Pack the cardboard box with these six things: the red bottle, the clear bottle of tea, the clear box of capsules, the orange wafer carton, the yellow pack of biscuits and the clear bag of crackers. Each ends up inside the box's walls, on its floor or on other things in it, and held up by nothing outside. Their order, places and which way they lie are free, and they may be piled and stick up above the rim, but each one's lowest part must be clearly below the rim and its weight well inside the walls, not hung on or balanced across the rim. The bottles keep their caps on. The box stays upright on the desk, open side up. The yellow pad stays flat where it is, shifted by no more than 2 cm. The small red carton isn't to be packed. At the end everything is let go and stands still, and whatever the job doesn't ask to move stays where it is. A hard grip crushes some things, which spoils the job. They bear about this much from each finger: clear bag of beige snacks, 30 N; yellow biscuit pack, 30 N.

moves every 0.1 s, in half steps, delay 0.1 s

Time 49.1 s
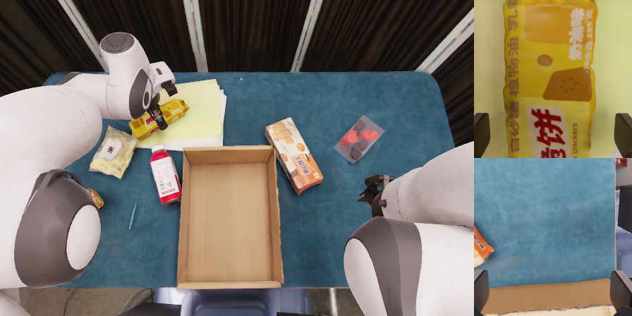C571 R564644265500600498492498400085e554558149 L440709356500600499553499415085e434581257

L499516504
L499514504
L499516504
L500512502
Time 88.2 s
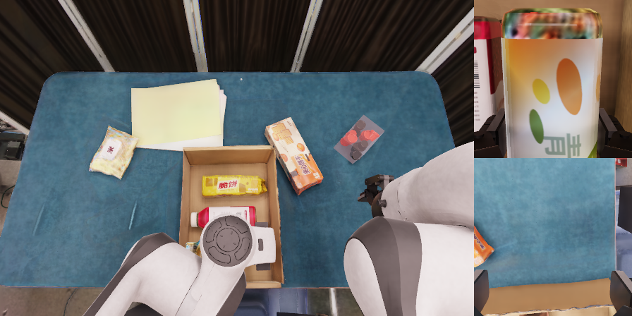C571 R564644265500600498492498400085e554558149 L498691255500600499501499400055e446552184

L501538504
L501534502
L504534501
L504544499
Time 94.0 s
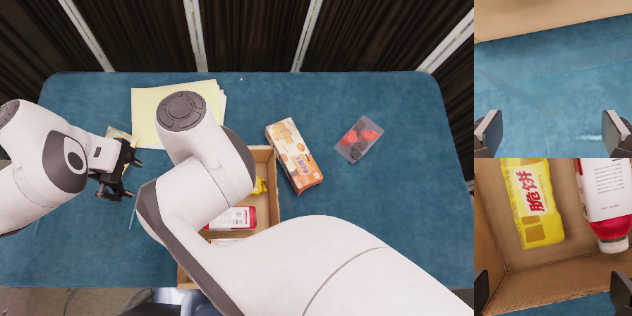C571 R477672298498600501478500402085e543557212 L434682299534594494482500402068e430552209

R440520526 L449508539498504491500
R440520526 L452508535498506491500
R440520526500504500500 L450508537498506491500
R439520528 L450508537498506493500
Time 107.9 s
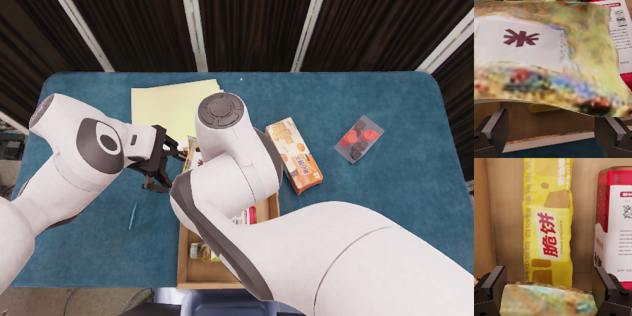C571 R494679300498600499500499400060e546556212 L467678302555583493487501401060e434552212

R485496502 L514500493
R485496502 L514500493
R485496502 L514500493
R485496502 L514500493
R496496501503498505500 L523500489498498500500
R505496497 L532500485
R523496491501496502500 L550500480499496498500
R530496489501494502500 L560502476499494498500
R534498488501494504500 L562502474500494498500
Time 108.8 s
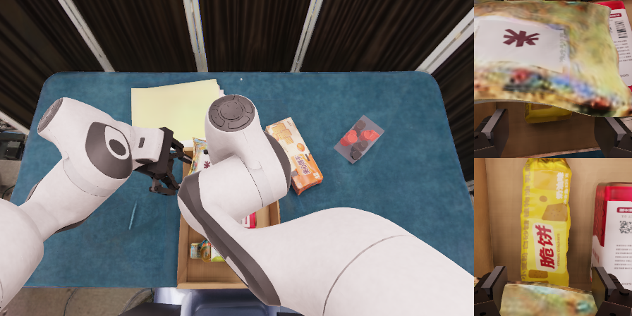C571 R501679299498600499504499400060e547555209 L474678299555583494490500401060e436552210

R534498488503496505500 L562500474500494500500
R532494487503496503500 L562498474
R532494487503494503500 L562496474499496498500
R532494489501494504500 L562496476499494498500
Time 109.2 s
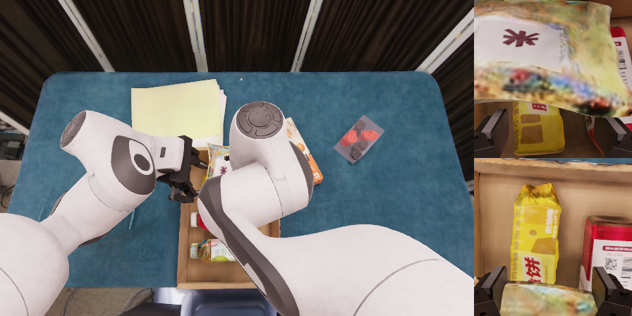C571 R511679296498600499508499400060e549553204 L484678295555583496493500400060e438552207

R532494487501496504500 L560496474499494498500
R525510490501496502500 L553512476500496500500
R517524490 L546526481500496498500
R500542498 L530544489
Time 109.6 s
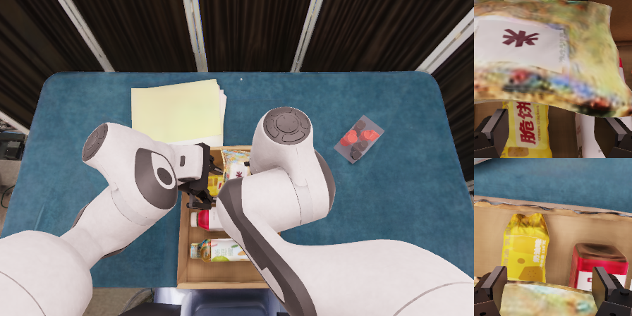C571 R519682293498600498511498401060e550553202 L492680292555584499497500400060e440552207

R491548504 L519550497
R484528506 L513530499
R485522509 L516522502
R486520513 L516520504
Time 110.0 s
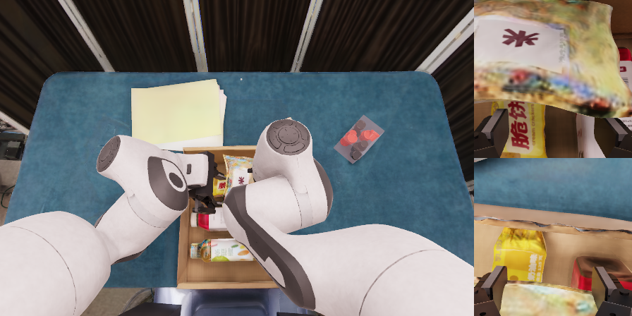C571 R520689294498600498512499401060e550554208 L493688292555583499498501400060e439554215

R486530513 L515530506
R485520509 L516520502
R486508507 L516508500
R484508504 L515508498
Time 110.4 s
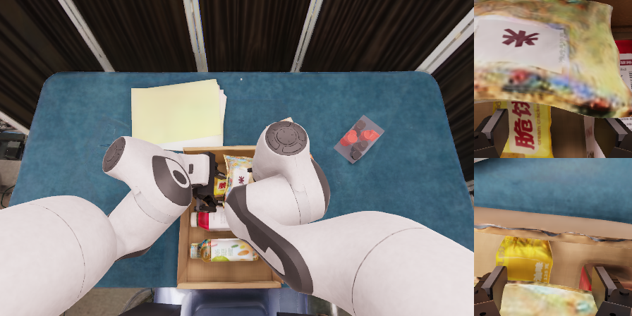C571 R520694295498600498512499401060e550556212 L493693293555583499498501400060e439555220

R484514504 L513514497
R486516505 L515516498
R486512505 L515512498
R486512505 L515512498
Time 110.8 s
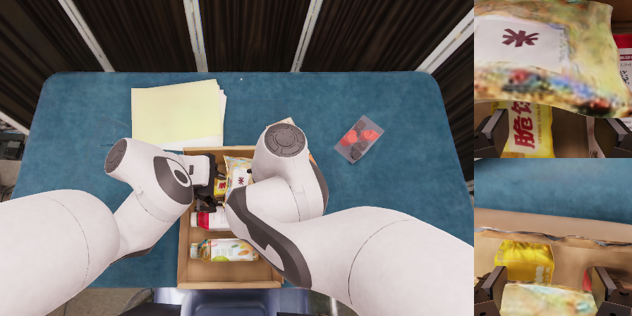C571 R520697295498600498511499401060e550557214 L493696294555583499498500400060e438556223

R484510504 L515510498
R486504505 L515504498
R487498503 L516498496
R485498502 L514496495
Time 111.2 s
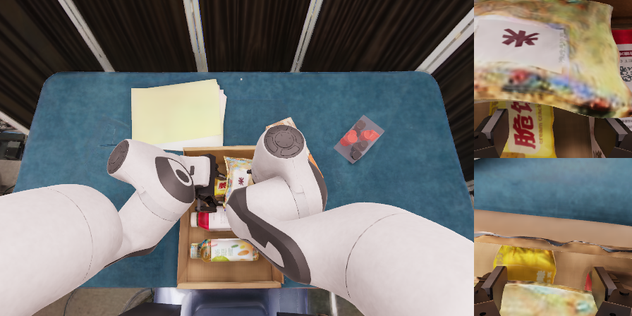C571 R520699296498600498511499401060e550557216 L493697294555583499498501400060e438557225

R485498501 L514496493
R485498501 L514496493
R485498501 L514496493
R485498501 L514496493
R485498501 L514496493
R493498502 L504496493
R501498502 L493496494
R508498502 L483498494
R516498502 L477498494
R513480499 L484480496
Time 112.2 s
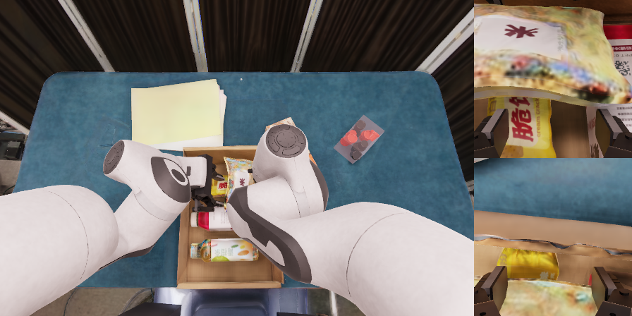C571 R521698296497600499511499401060e551557214 L490697293556583499498500400060e438556222

R505460497 L495460497
R500424494 L501426496
R500404494 L497408495
R501438496 L495438495
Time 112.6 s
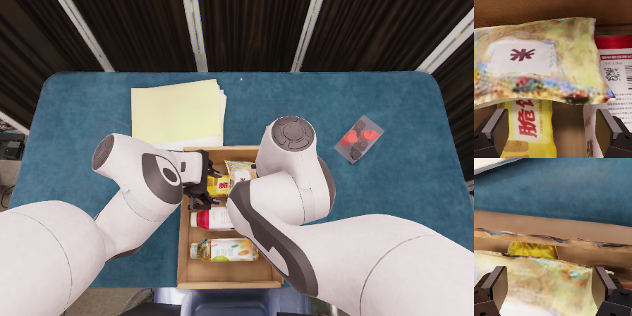C571 R522684297497600500511500401060e551554208 L490684294556583499498501400060e439553214

R501484496 L495484495
R501518496 L499516496
R502506500 L500506502
L501494502
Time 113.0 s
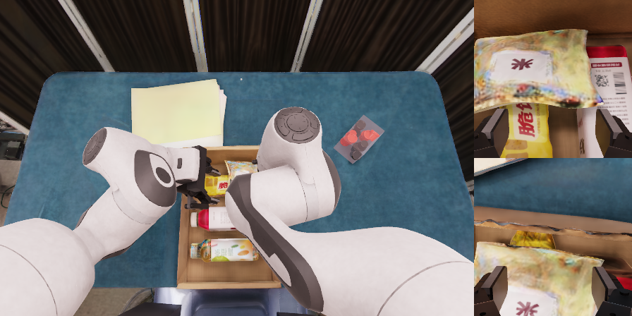C571 R521683296497600499511499401060e550553204 L490682293556583499497500400060e439552209

hold
R501502496
hold
hold
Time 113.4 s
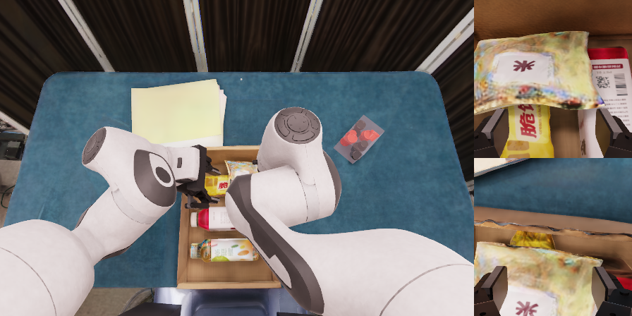C571 R522683296497600499511500401060e551553203 L490682293556583499498500400060e439552208

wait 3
R506498501500492500525 L500500500500500500525
R510496500500484500525 L500500500500500500525
R521492499500474500521 L500500500500500500521
R525490498500466498512 L500500500500500500512
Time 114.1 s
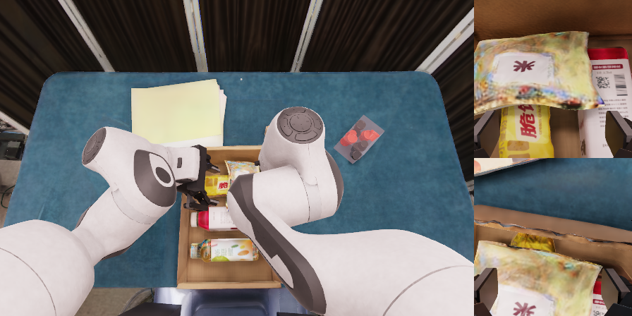C571 R524682296497600499524500403082e551553202 L490682293556583499498500400082e439552208

R529488499500466498500 L504498507500494502500
R529490499500466498500 L511496515499486506500
R529492499500464498500 L521494530500476510500
R529492499500464498500 L528494538499468512500
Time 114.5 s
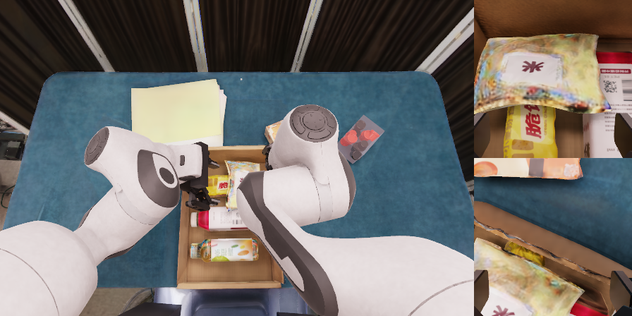C571 R530680296498600500549501413085e551552200 L492681296553585504508499400085e440552209

R527492499500464498500 L529498542499466512500
R529492499500464498500 L527500542497468512500
R529492499500464498500 L526500544497468512500
R529494499500464498500 L526498544497466512500
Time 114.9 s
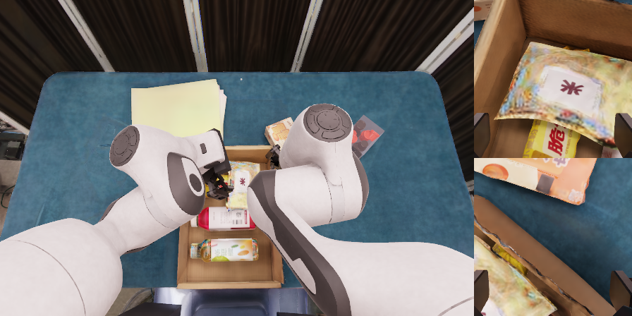C571 R535678296500600500571501430085e552552198 L497680305543589515533499406085e441553212

R527494499500466498500 L529500542495466511500
R529496499500466498500 L527502542495466511500
R529496499500464498500 L526502546493466511500
R529496499502464499500 L524504543493466511500
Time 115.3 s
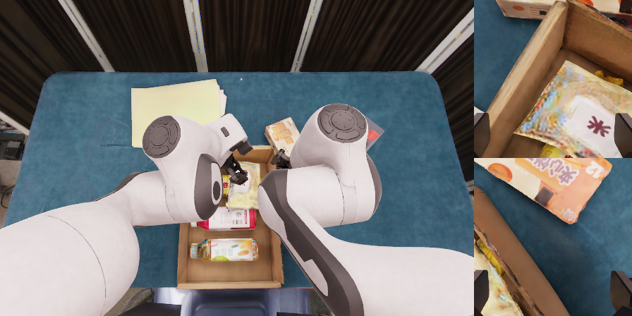C571 R541677296501600501587500451085e553551196 L503680313532592521557499418085e442555219

R527498499502464499500 L526504544493466511500
R527500499502464499500 L526504544493466511500
R529502501502464500500 L526504544491468510500
R529502501502464500500 L526504544491468510500
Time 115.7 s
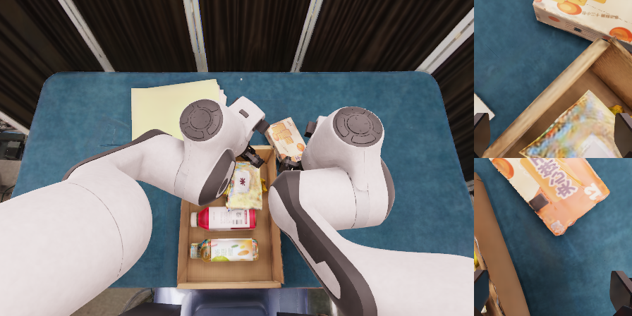C571 R547677296501600503597500478085e554551195 L508681321520595522576499435085e445559226

R529504499502466500500 L526506544490466508500
R527506500502466500500 L527506542490466508500
R527510500502464500500 L526508544490466508500
R527512500502464500500 L526506544490466508500
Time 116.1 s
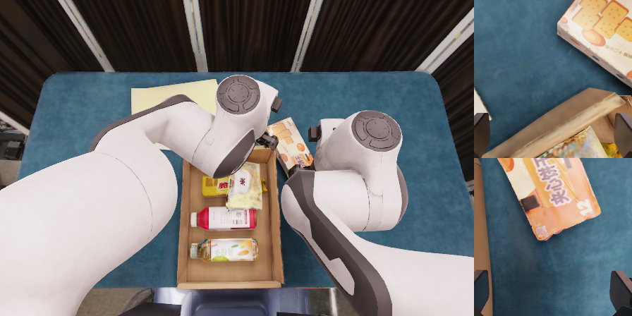C571 R552678296500600505600500505085e555551195 L514681329510598519590499457085e451564233

R527520500502464500500 L528508544490466506500
R526526502502464500500 L528508544490466506500
R526538502501464502500 L526508544488468505500
R526544502501464502500 L526508544489468503500
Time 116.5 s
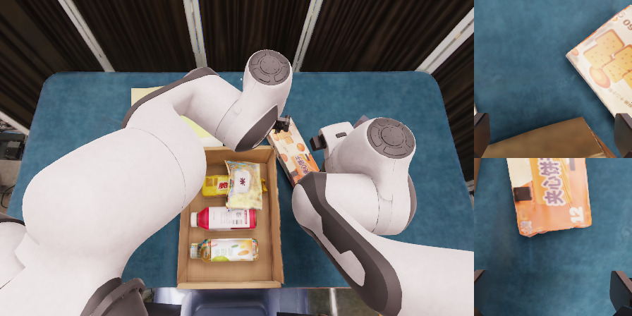C571 R558683296498600506595500532085e556551197 L520683337503599512598500481085e457571241

R516530502501482502500 L526508544489466501500
R503508503 L527510542489466501500
R495496503 L531510541487466501500
L530510545487466501500
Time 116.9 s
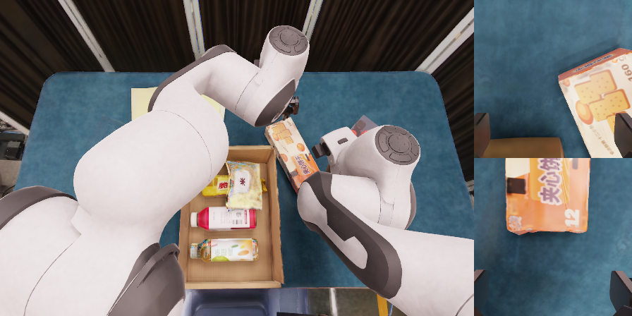C571 R560687296497600507592500540085e557552201 L525685345500600505600500507085e463581248

L525510541488470499500
L520508534490476498500
L516504527494480499500
L508502516496488501500
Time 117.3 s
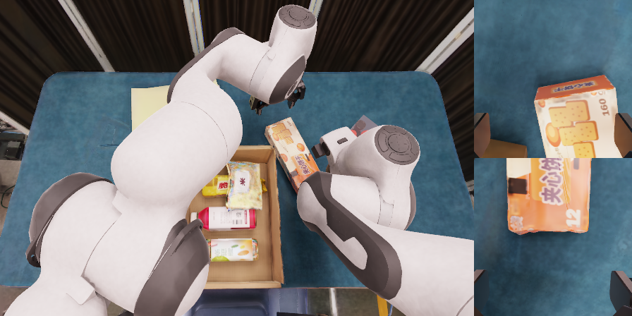C571 R560687296497600506592500540085e557552201 L530686352501600498596499526085e467592255

L507504512496490501500
L507504514496488499500
L508504518498490500500
L507504514496490499500
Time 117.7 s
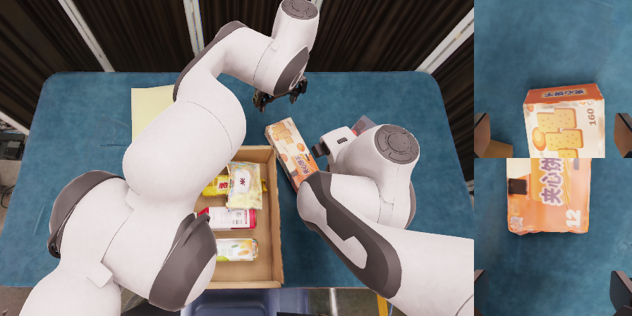C571 R560687296497600506592500540085e557552201 L532686355502600496594500533085e468598257

L507504512496490499500
L507504514496490499500
L505504512498492500500
L500504506
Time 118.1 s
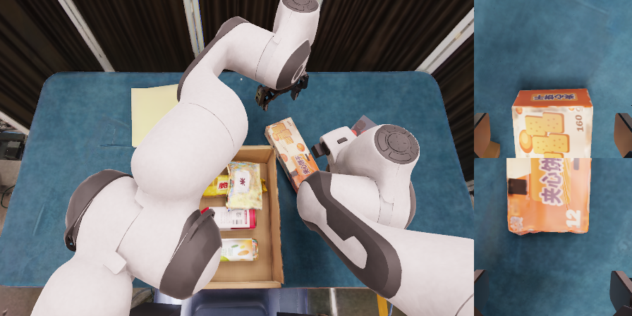C571 R560687296497600506592500540085e557552201 L534687357503600493592500540085e470603259

L497502503
L498502501
hold
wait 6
R500508500500500500460 L500510502500500500460
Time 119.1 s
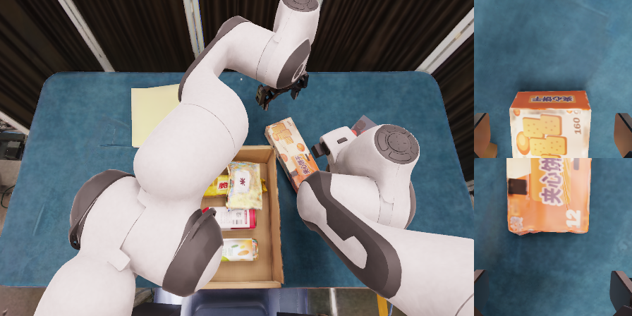C571 R560687296497600506592500540085e557552202 L533687357503600493592500540085e470605260

R498518500500500500460 L500520502500500500460
R498536500500500498463 L500536502500502500463
R498548500502500499473 L501546502500502500473
R498554500502502499483 L502550500500502500483
